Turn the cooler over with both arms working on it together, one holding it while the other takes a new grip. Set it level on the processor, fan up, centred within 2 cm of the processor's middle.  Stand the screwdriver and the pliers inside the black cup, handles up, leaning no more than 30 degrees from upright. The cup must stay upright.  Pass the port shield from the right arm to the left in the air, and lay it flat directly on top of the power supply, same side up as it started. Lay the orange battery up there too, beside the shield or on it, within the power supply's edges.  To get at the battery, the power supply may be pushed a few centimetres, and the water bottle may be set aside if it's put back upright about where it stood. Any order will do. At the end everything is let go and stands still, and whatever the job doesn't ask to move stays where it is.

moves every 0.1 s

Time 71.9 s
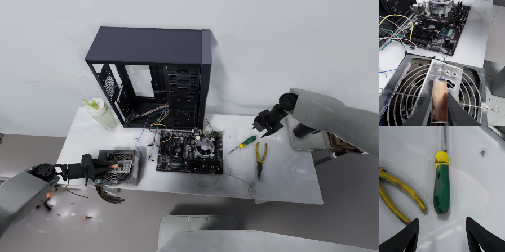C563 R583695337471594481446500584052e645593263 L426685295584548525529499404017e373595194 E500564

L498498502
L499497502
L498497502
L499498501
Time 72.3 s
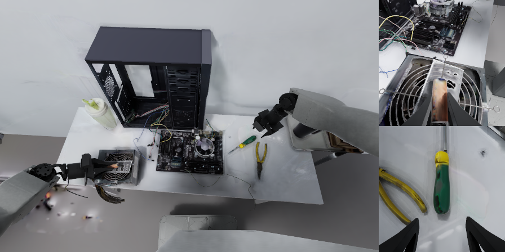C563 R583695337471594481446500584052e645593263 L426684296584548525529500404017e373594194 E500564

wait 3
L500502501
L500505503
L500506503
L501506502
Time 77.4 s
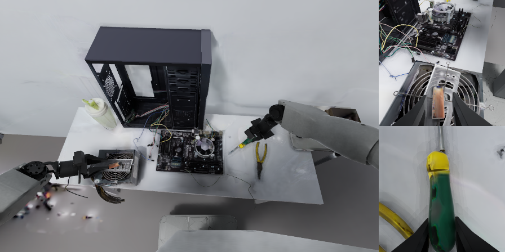C563 R579710335470594482449500586027e639600264 L424677297584546527529501404028e370588194 E500564

R501471499 L493495501499498501500
R503461501 L490494500499497502500
R506456509503500498490 L490495498499498502500
R507455511505499496490 L491497496498498501500
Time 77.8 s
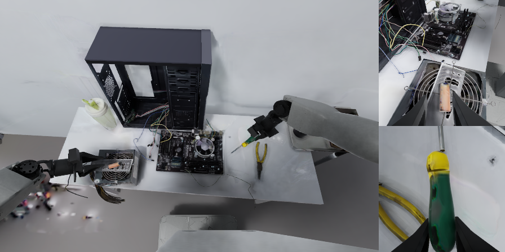C563 R579700333472594482449501586027e644596262 L420674298583548529533502405028e368584194 E500564

R506456508506497496490 L491497497498498501500
R508458507507496495490 L491496498499497501500
R510458507508496493490 L491496498499497502500
R511458508508496492490 L491497496498498502500
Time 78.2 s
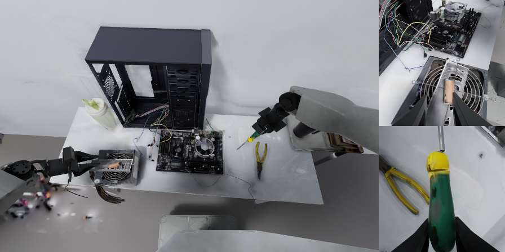C563 R582684335482598490443498582027e651588260 L416672298580549533537501407028e366579194 E500564

R510458507507495493490 L491497495498498501500
R510458507508495493490e513485493 L491496498499497501500
R511459506508495493490e512486492 L491497497
R512461505508496493490 L492497496498498501500
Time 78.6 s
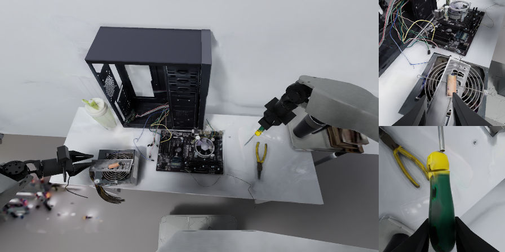C563 R585670337491600498437495577027e656582258 L413670298579551535540501408028e364575194 E500564

R514463504507496492490 L491497497498497502500
R514460507508495492490 L491497496498498502500
R516460509509495492490 L491498495498498501500
R519461508510495491490 L490498495498497501500
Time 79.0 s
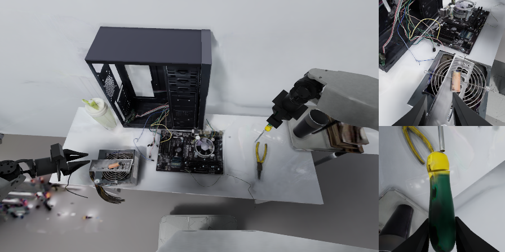C563 R590657338502600508430496572027e660576256 L409667299577552538543501410028e362569195 E500564

R518468507508496492490 L492499495498498501500
R519469507509494492490 L491498494497498501500e508514478
R521468507511492490490 L489496496498496502500e512522469
R523469506511493489490 L487494497499494501500e514525466
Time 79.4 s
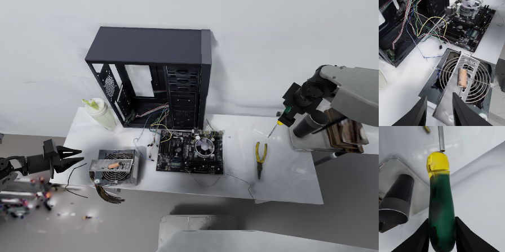C563 R599644341515596524422496563027e664570251 L404662301573555541548502412028e364571189 E500564

R522473507509495491490 L491500491498496500500
R517479506507495493490 L494503490497498500500
R510486503504497496490 L497501495e513522483
R509489503504498497490 L496498499500499501500e517529480
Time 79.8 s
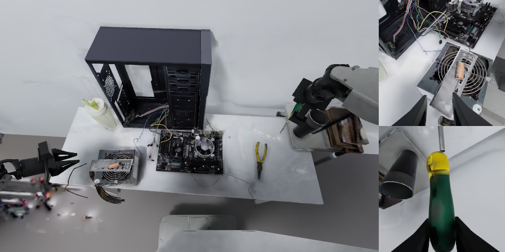C563 R605638342521592532419498559027e667566248 L402663298572557540549499413028e366575184 E500564

R509489504504498496490 L497498501e518531480
R510489504504498496490 L498499499500497499500
R508489504504498497490 L498498500
R507490503503498497490 L497497501e512519491
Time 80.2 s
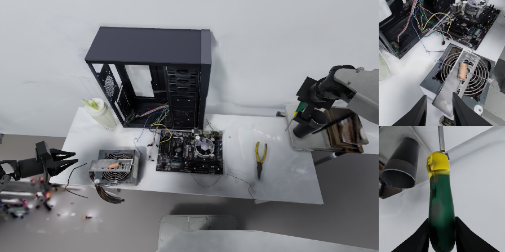C563 R608635343525589538417500556027e668565246 L400662298570557542552500414028e372584178 E500564

R506491502502498498490 L497498500e516524489
R507491503503499498490 L498499501501498499500
R507490503503499497490 L498500499
R505492503502499498490 L498501499e510514494
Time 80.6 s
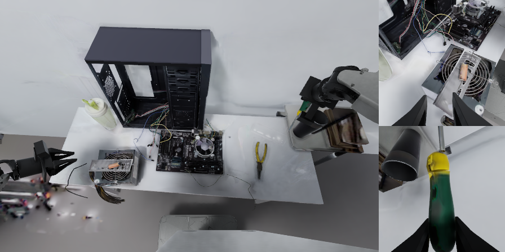C563 R610634344527587541416501554027e669564245 L400661299570557543552500415028e375590175 E500564

R501494502 L498500499e510513495
R501495502
R501496502 L500502499
R501496502 L500502499
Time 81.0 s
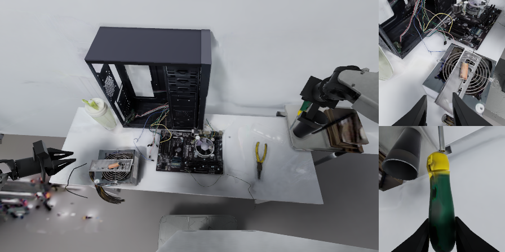C563 R610633344527587541415501553027e669564244 L399661299570557544553501415028e377592174 E500564

R501496502 L500502499
R501497501 L500501498
R500498501
hold
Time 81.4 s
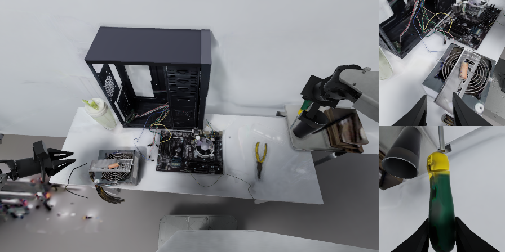C563 R611632344527587542415501553027e669563244 L399661299570557544553500415028e377592174 E500564

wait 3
R515497502506501497490
R530495505512501494490
R529498501509502495490
R531500498508502494490
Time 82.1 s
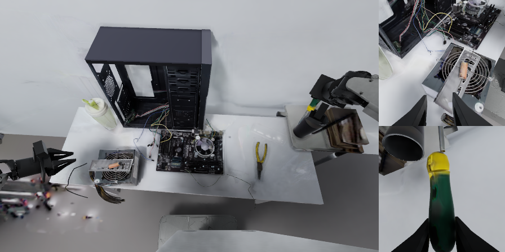C563 R619630346533579552415500553027e671562239 L399661299570557543552500415028e377592174 E500564

R533498502512501493490
R525498501509501495490
R530499499508502495490
R533497503512502494490
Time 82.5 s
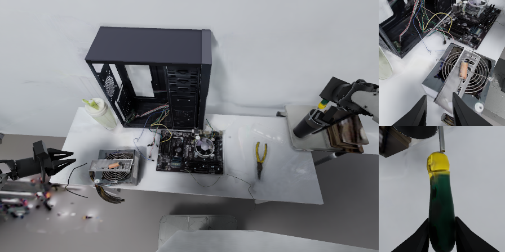C563 R628629347538569561416499554027e673560233 L399661299570557543552500415028e377592174 E500564

R526498502509501495490
R531502499509502494490
R535499503513502493490
R526501500509502495490
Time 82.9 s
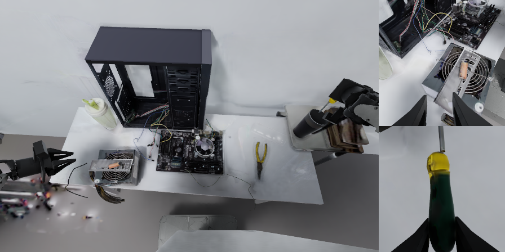C563 R640627350544552573416497553027e675559228 L399661299570557543552500415028e377592174 E500564

R514514496502502498490
R505523498
R499529500
R497533498
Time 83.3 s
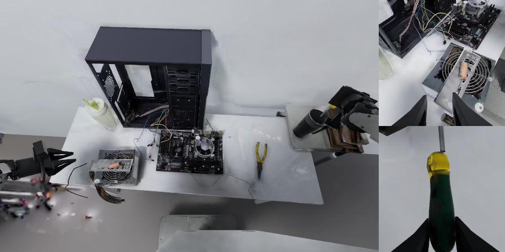C563 R643633349546551573416498555027e674560228 L399661299570557543552500415028e377592174 E500564

R497531499
R497530499
R498530499
R498531499
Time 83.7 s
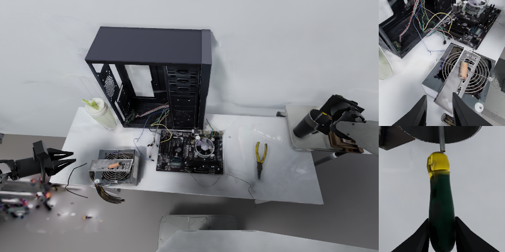C563 R643646348546551573416498555027e673565231 L399661299570557543552500415028e377592174 E500564

R497531499e494518504
R497530499e494519504
R497532497
R498531494
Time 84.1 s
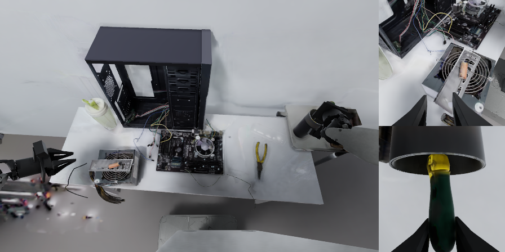C563 R642657348546551573416498555027e671571233 L399661299570557543553500415028e377592174 E500564

R497522497
R498511500
R499507501
R499509500
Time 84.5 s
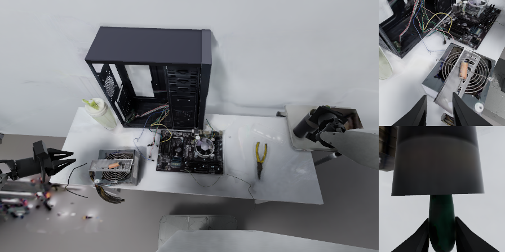C563 R642661348546551573416498555027e669573235 L399661299570557543553500415028e377592174 E500564

R500510500
R499511499
R498510499
R499509499
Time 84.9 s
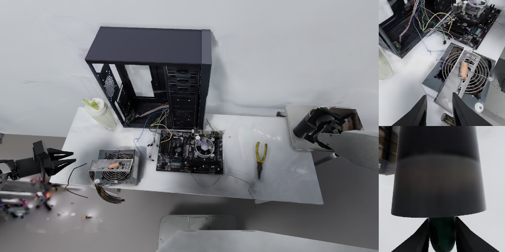C563 R642664348546551573416498555027e669575235 L399661299570557543553500415028e377592174 E500564

R498509499
R499506499
R499503499
hold
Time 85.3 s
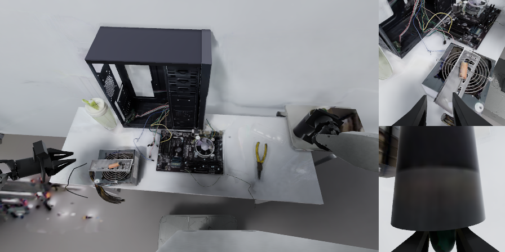C563 R642666348546551573416498555027e668576236 L399661299570557543553500415028e377592174 E500564

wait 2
R500501500501500500514
R500501500500500500513
R500501500500500500512
hold
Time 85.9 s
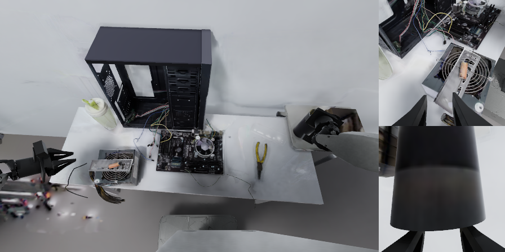C563 R642666348546551573416497555038e668576236 L399661299570557543553500415028e377592174 E500564

hold
hold
hold
R492495488
R485489476
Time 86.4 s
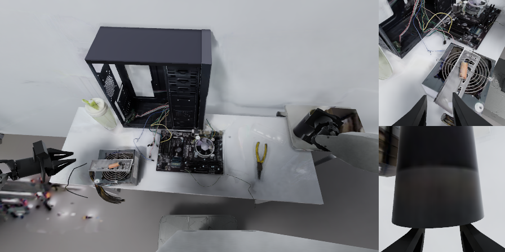C563 R640665346546550573416497555038e668575235 L399661299570557543553500415028e377592174 E500564

R480486469
R491491480
R490497486495499502500
R485500487491499504500
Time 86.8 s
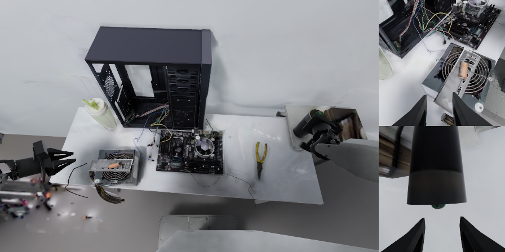C563 R634663337544555571416498554038e670573232 L399661299570557543553500415028e377592174 E500564

R482503489486497506500
R484504498485496507500
R487505504485496507500
R488507505484497506500
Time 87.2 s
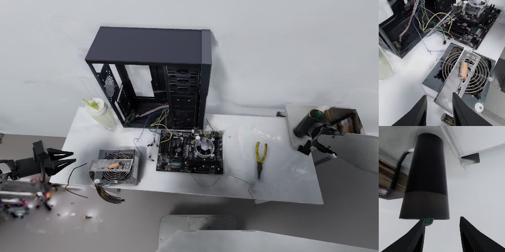C563 R626667334534574558413502549038e670572234 L399661299570557543553500415028e377592174 E500564

R485510504484497506500
R480511504484496507500
R477513502484496508500e492512513
R477515501484496507500e490514514
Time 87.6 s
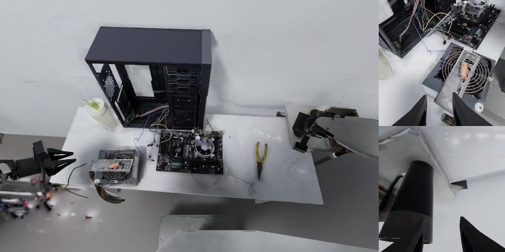C563 R620671335525587542411504545038e668574238 L399661299570557543553500415028e377592174 E500564

R475521495484496507500
R473525490482496507500
R474520493483496507512
R476516496484496507512
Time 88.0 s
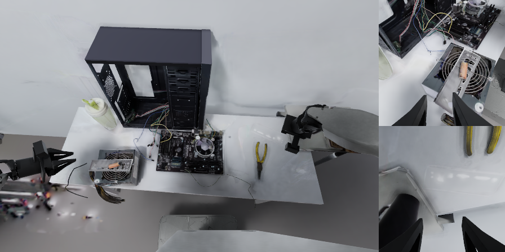C563 R609681332512598518408504538046e663580245 L399661299570557543553500415028e377592174 E500564

R476516496484496508515
R476517495484496507509
R476517494485496506513
R476515494487497506509
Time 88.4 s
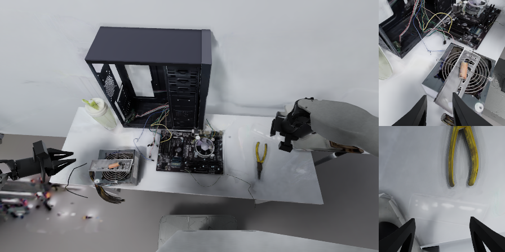C563 R600688329501600496406503533062e657585252 L399661299570557543553500415028e377592174 E500564

R481512495490497505506
R486509497492498504510
R490507497493498502509
R492506498495498502505
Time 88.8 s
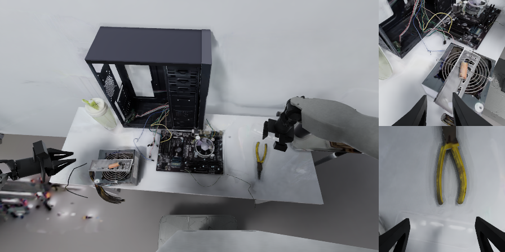C563 R595692327497599485405502531072e653588256 L399661299570557543553500415028e377592174 E500564

R492505498496499502500
R494504498496499501500
R494504498496499501500
R493504498497499502500
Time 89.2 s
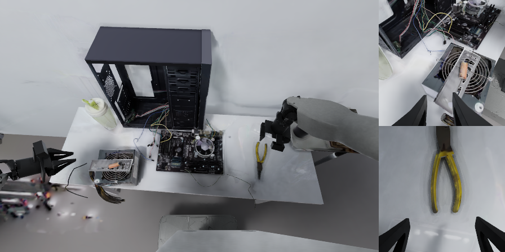C563 R592694326495598479404501529072e651590258 L399661299570557543553500415028e377592174 E500564

R493503499497499502500
R497502498
hold
hold
